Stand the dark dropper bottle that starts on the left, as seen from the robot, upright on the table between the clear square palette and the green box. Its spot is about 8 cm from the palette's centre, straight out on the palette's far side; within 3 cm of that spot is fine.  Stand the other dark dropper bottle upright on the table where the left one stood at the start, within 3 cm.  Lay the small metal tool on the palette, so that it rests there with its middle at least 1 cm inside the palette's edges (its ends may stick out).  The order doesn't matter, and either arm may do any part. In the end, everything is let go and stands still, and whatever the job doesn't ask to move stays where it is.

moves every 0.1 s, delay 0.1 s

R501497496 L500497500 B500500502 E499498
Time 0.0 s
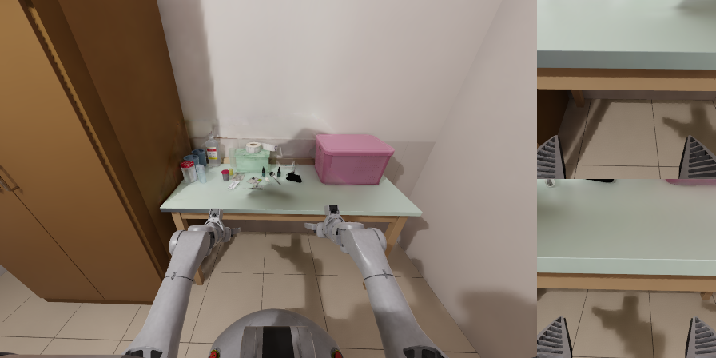C530 R558662413499563578600501500118e550607264 L447668410500566575600501499119e436607265 E500530

R502494492502500500500 L499494500
R504489483503500500500 L498488500499501500491
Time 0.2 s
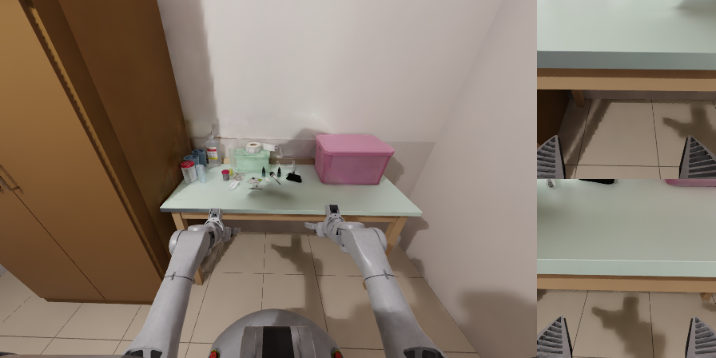C530 R558661412499562578600501500118e550607263 L447667410500566575600501499120e436607265 E500530

R506485477504500500500 L497484500499501500491
R507480470505500500500 L496477501499501500486
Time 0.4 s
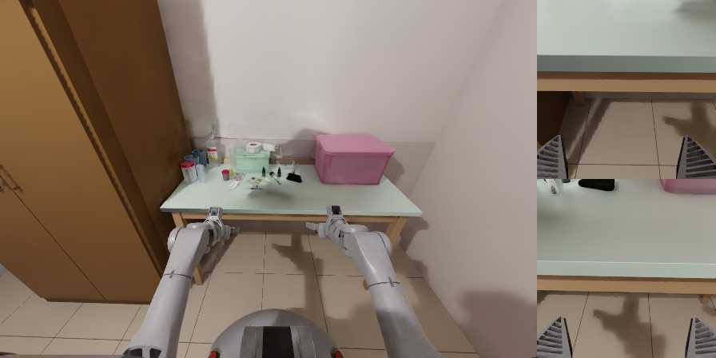C530 R559658409499560580600501500118e550608259 L447665410500567575600501498112e436607265 E500530

R508478465506500500500 L496473500499502500491
R508477463506500500500 L495469501499502500484
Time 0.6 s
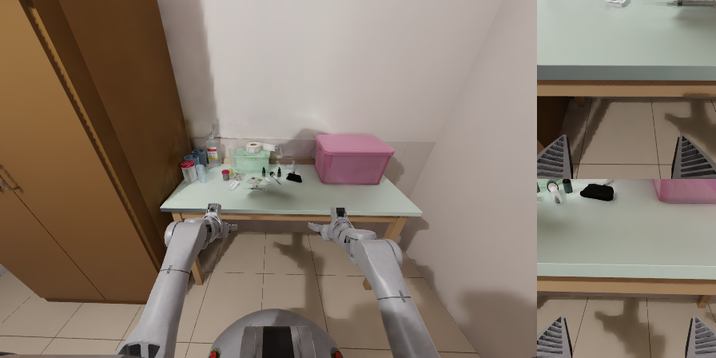C530 R561653403499556583600501500118e551609251 L446661410501567574600501497102e435606267 E500530

R508478462506500500500 L494467501499502499489
R507477463506500500500 L495466501499502499482
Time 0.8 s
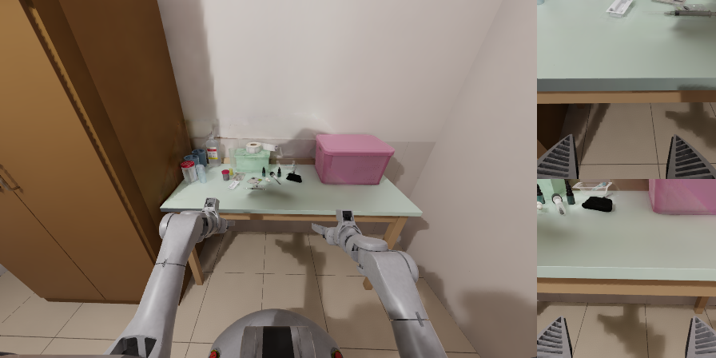C530 R562648396499552585600501500118e552609242 L445655410502568573600501496090e433605269 E500530

R508477463506500500500 L494466501499502500489
R508476463506500500500 L494466501499502500483
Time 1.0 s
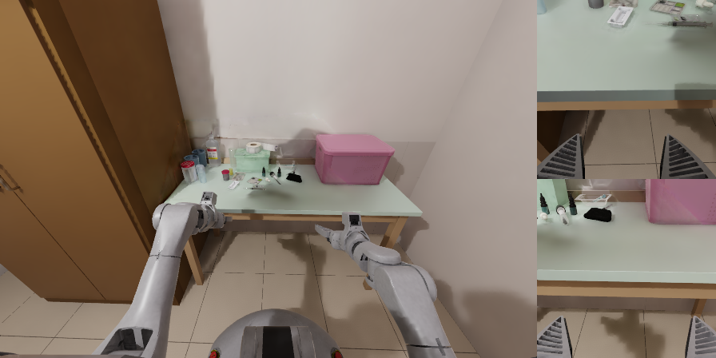C530 R564642390500548587600501500118e552609233 L444648410504569573600500495077e431604271 E500530

R507476462506500500500 L493466501502502500490
R503487476504500500500 L496478500499501500495
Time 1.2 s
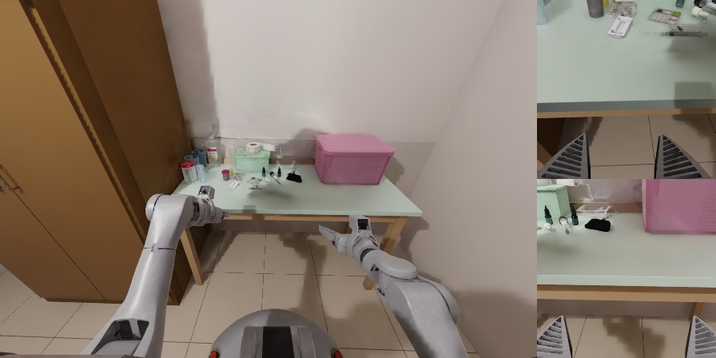C530 R566637383500544590600501500118e553607225 L443642410505568573600500493065e428602273 E500530

R504488477504500500500 L495482499496501501492e436464515
R506480471505500500500 L487478498495500502491e436458520
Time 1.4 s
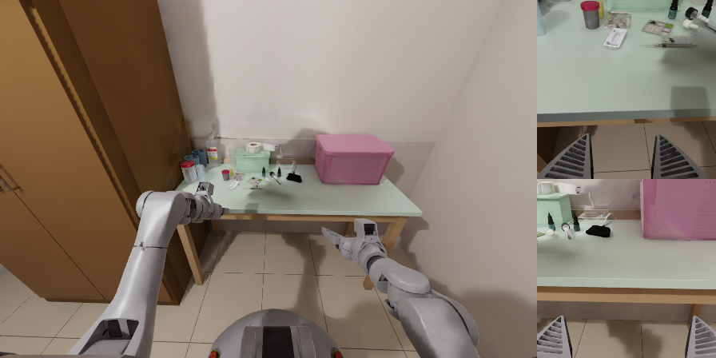C530 R566634378500541591600500500118e553605218 L445638410508567574600498491060e423600274 E500530

R506479469505500500500 L484473498496500503489e444458520
R505483472504500500500 L482470498497500503495e454462517
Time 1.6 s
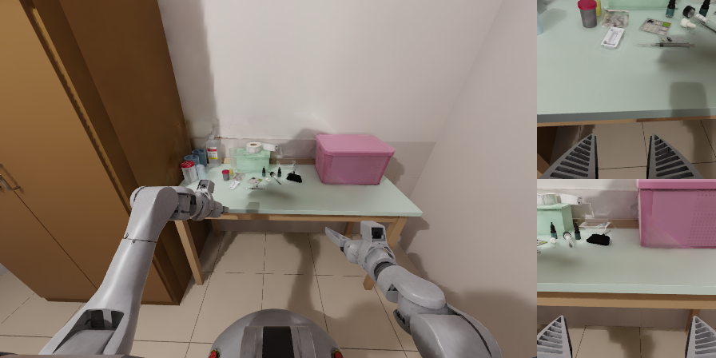C530 R568629373500538593600500500118e553602211 L446636410509569572599498490051e415596276 E500530

R504488480 L482475499498499502495e467470513
R502493486502500500500 L484482502e479479508
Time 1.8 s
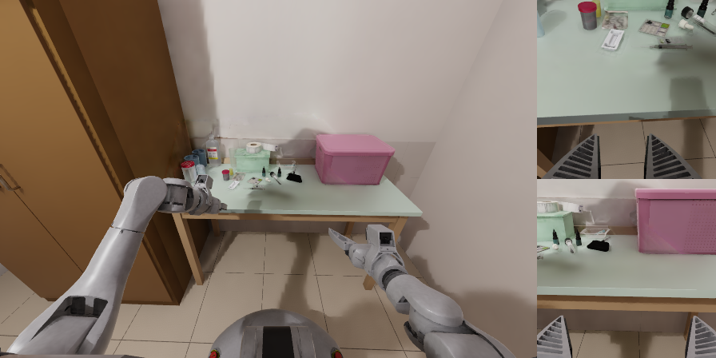C530 R569626368500535594600500500118e553599205 L444632409509570571599498490046e408590279 E500530

R501497493 L491492503
R500500497 L496497502
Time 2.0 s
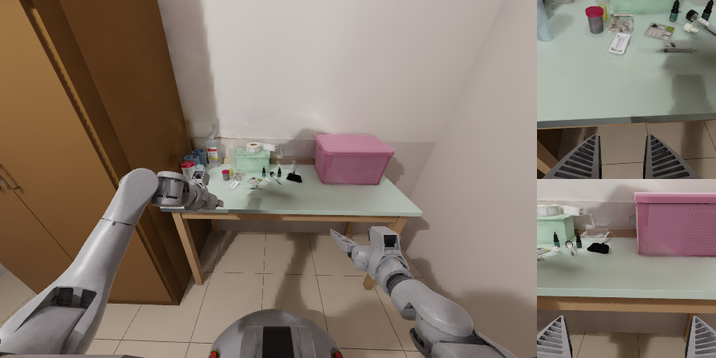C530 R569625366501534594600500499118e553598203 L441629409507571570600499490045e405587280 E500530

hold
hold
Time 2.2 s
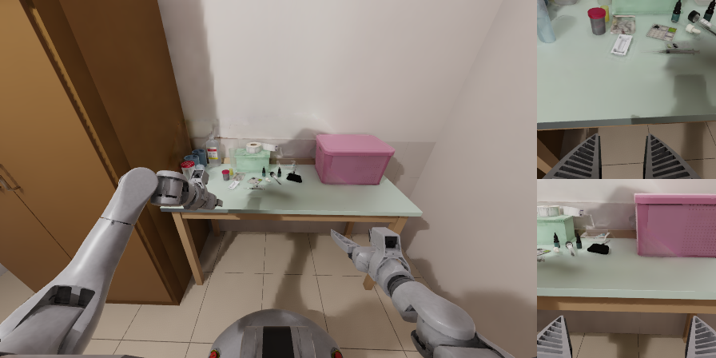C530 R569625366501534594600500499118e553597202 L441629410507571571600500491045e404586280 E500530

B505498500
B509496500
B513493500
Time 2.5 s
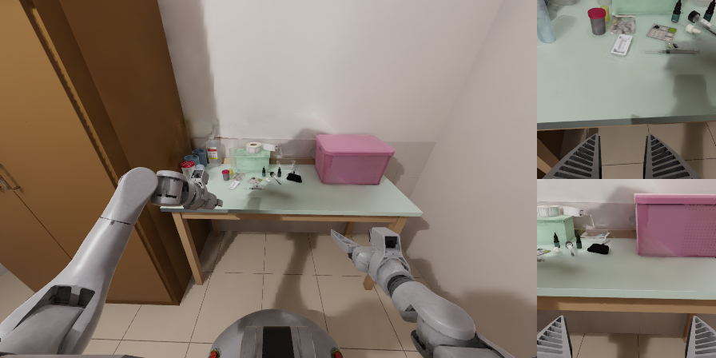C530 R569625366501534594600500499118e553597202 L441629410507571571600500491045e404586280 E500530

B517491500
B519490500
